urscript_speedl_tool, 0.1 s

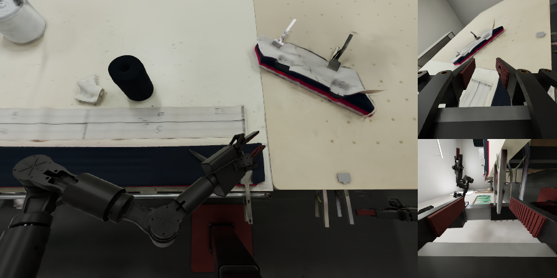R 618 710 -87, -100 5 1, 5 100 -2, 85. L 165 529 151, 68 43 59, 43 41 -80, 43. Camera 742, 2 96 29, 100 -2 0

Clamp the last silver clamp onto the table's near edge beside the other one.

speedl(in_tool([0.005, -0.181, -0.023, 0.00, 0.00, 0.00]), a=5) # right
rq_move(0) # right
speedl(in_tool([0.000, 0.000, 0.000, 0.00, 0.00, 0.00]), a=5) # left
rq_move(125) # left
